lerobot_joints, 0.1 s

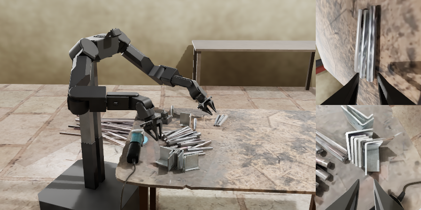R joints -42 54 52 -91 -65 -43 56, 504 -413 127, 48 -15 -87, -27 -96 2, 23. L joints 48 -18 -42 53 -30 -40 -26, 656 198 50, 69 0 -73, -73 0 -69, 30. Camera 969 -1739 804, -31 89 -34, 94 33 0
{"right_j1.pos": -41.7, "right_j2.pos": 53.9, "right_j3.pos": 51.9, "right_j4.pos": -90.7, "right_j5.pos": -65.5, "right_j6.pos": -43.4, "right_j7.pos": 56.5, "right_grip.pos": 23, "left_j1.pos": 48.2, "left_j2.pos": -18.1, "left_j3.pos": -42.2, "left_j4.pos": 52.8, "left_j5.pos": -30.5, "left_j6.pos": -40.2, "left_j7.pos": -25.8, "left_grip.pos": 30}

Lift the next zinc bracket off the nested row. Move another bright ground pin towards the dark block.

{"right_j1.pos": -41.4, "right_j2.pos": 53.2, "right_j3.pos": 51.6, "right_j4.pos": -89.7, "right_j5.pos": -65.6, "right_j6.pos": -43.3, "right_j7.pos": 55.5, "right_grip.pos": 24, "left_j1.pos": 48.2, "left_j2.pos": -18.1, "left_j3.pos": -42.2, "left_j4.pos": 52.8, "left_j5.pos": -30.5, "left_j6.pos": -40.2, "left_j7.pos": -25.8, "left_grip.pos": 32}
